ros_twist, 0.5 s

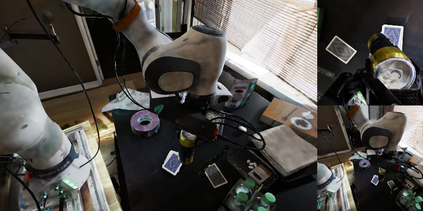R 395 -170 214, -2 1 -100, -48 88 2, 58. Camera 155 -401 647, 37 66 -66, 86 -52 -3

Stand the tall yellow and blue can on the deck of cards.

twist: {linear: {x: -0.025, y: 0.059, z: -0.089}, angular: {x: 0.01, y: 0.00, z: 0.01}}
gripper: {position: 0.017}
